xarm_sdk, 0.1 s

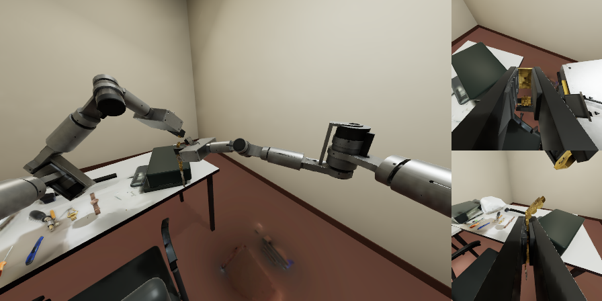R 692 206 366, 40 87 -27, 91 -42 0, 3. L 713 196 441, 69 -32 -65, -42 -91 0, 16. Base. Camera 122 0 648, 90 0 -44, 0 -100 0
right.set_servo_cartesian([692.4, 206.3, 365.6, 179.7, -74.5, 65.5])
right.set_gripper_position(31)
left.set_servo_cartesian([713.1, 196.2, 440.8, 179.6, -49.4, -24.4])
left.set_gripper_position(187)
base.move(0.0, 0.0, 0.0)

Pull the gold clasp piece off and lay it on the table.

right.set_gripper_position(0)
left.set_servo_cartesian([722.4, 193.5, 451.9, 179.9, -49.3, -24.5])
left.set_gripper_position(0)
